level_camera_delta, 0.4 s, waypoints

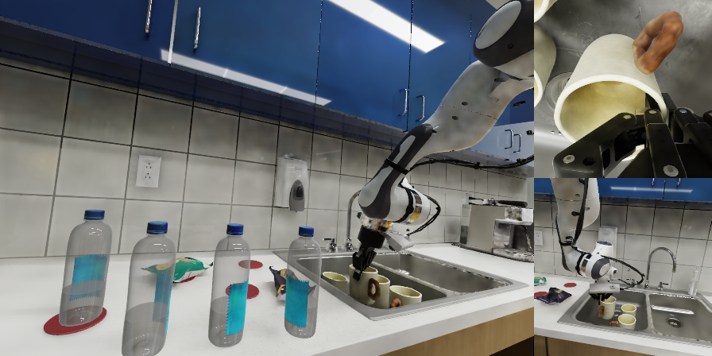R 320 250 729, -19 96 19, -73 -1 -69, 9. Camera 271, -1 -6 100, 100 -8 0

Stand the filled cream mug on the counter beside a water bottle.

R485382490500499500491
